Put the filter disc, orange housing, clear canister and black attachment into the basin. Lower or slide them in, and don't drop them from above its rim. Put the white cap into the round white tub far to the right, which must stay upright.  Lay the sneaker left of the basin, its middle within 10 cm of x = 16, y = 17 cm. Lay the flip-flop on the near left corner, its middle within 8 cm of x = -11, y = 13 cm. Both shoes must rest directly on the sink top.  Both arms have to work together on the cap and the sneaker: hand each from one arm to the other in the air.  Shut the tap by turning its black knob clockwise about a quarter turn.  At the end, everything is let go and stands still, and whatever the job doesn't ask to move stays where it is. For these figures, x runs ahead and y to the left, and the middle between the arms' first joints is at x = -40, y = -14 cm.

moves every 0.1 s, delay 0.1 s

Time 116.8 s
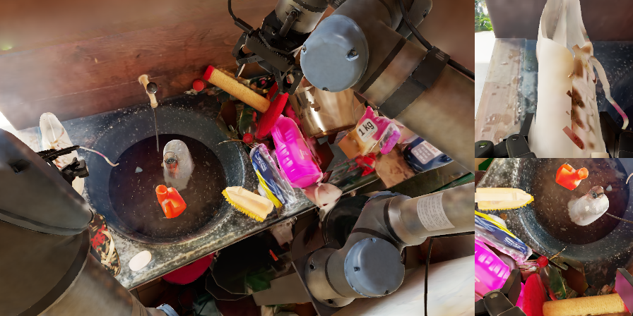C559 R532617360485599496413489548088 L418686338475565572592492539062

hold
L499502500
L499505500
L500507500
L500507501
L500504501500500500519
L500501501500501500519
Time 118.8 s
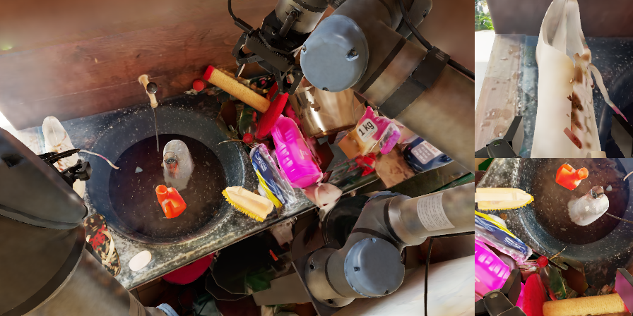C559 R532617360485599496413489548088 L419687336475565572592492539081

L503491490
L503492490
L502491491
L502490492
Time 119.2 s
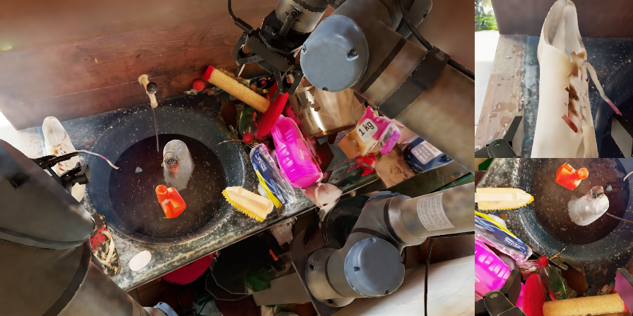C559 R532617360485599496413489548088 L420684333475565572592492539081

L501489493
L501489494
L500493497
L500497499
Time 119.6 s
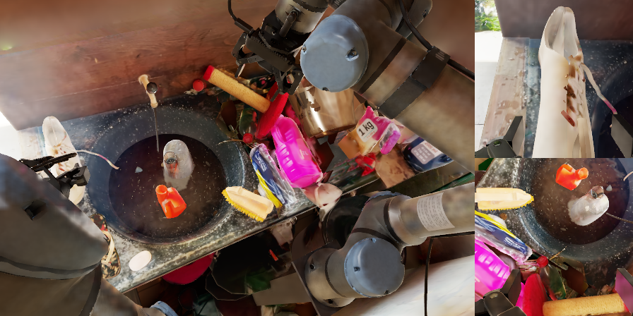C559 R532617360485599496413489548088 L421680331475565572592492539081

hold
hold
L500495500
L500483501
L502466501
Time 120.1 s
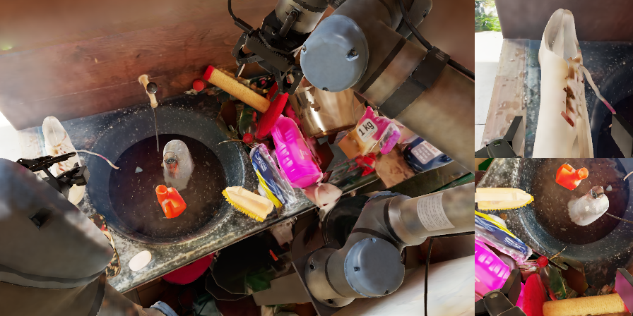C559 R532617360485599496413489548088 L421678330475565572592492539081

L504452500
L507448497
L509453496
L508468496
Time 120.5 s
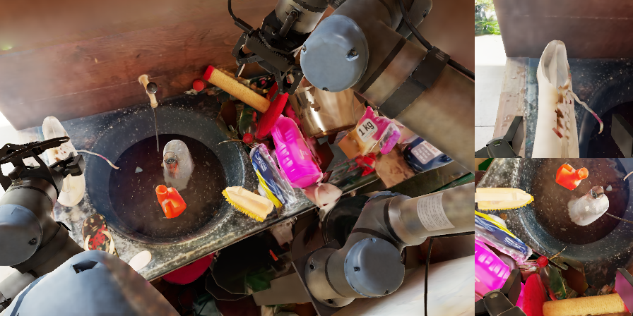C559 R532617360485599496413489548088 L423661330475565572592492539081

L504484498
L500496500
hold
hold
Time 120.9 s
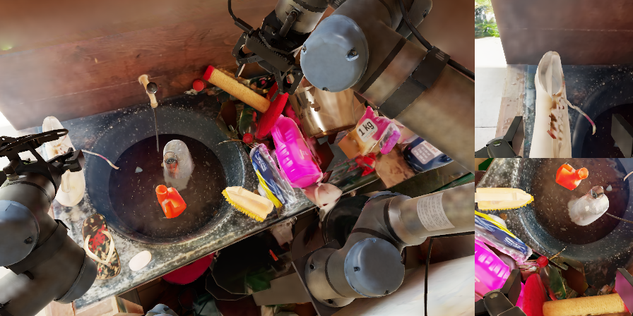C559 R532617360485599496413489548088 L424658329475565572592492539081

hold
hold
hold
hold
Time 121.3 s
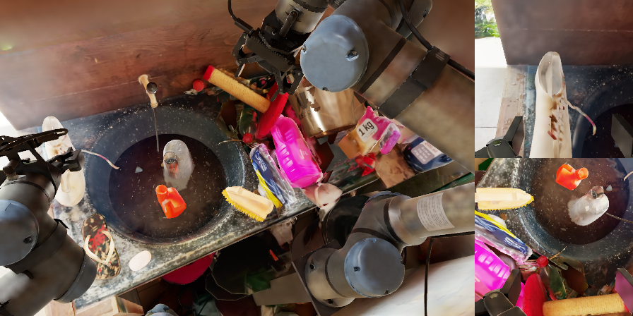C559 R532617360485599496413489548088 L424657329475565572592492539081

hold
hold
hold
hold
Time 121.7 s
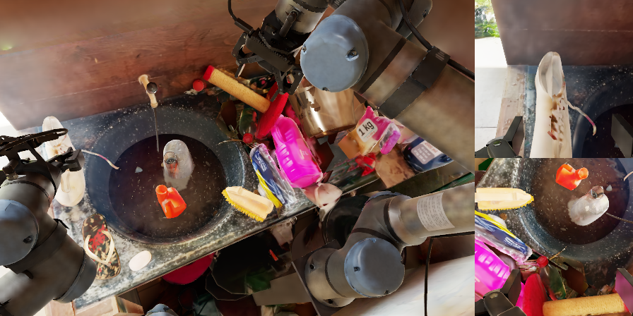C559 R532617360485599496413489548088 L424657329475565572592492539081

hold
hold
hold
hold
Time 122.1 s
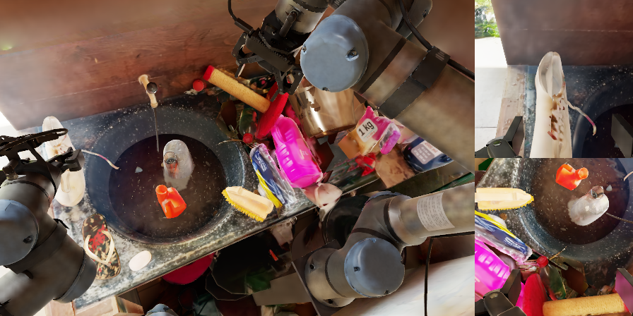C559 R532617360485599496413489548088 L424657329475565572592492539081

done
